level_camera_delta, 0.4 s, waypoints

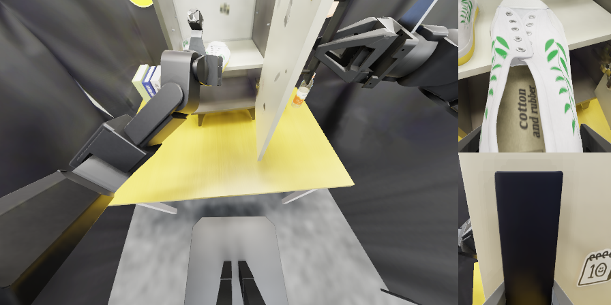R 161 98 270, -97 -1 26, 26 0 97, 28. L -65 211 427, 17 45 88, 98 0 -19, 65. Base. Camera 601, -1 86 51, 100 1 0

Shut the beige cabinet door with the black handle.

R499501498500499500472 L503501507499499501459
